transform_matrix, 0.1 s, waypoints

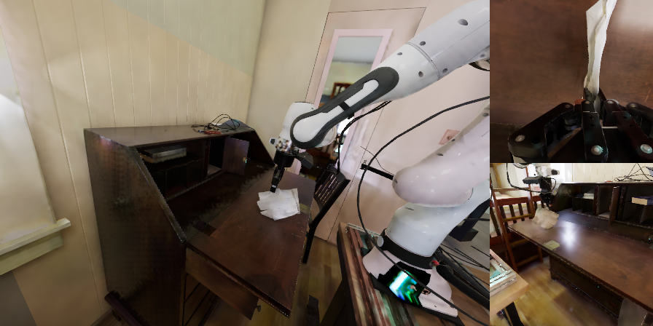R 440 -37 114, 7 -1 -100, -5 100 -1, 9. Camera 356 589 419, 32 -89 -33, -91 -39 16
matrix: -0.996 -0.046 0.071 0.440 -0.046 0.999 -0.006 -0.037 -0.070 -0.009 -0.997 0.114; gripper: 0.009

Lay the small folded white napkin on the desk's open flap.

matrix: -0.984 -0.053 0.169 0.452 -0.052 0.999 0.010 -0.083 -0.170 0.001 -0.985 0.064; gripper: 0.000
